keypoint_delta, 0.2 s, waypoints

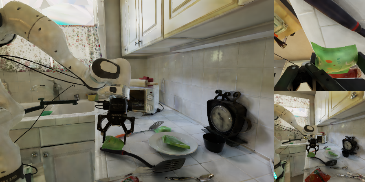R -88 274 534, -8 86 -50, 99 10 2, 72. Camera 350, 0 15 99, 100 2 0

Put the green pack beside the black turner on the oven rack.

R497473513507518523502529587
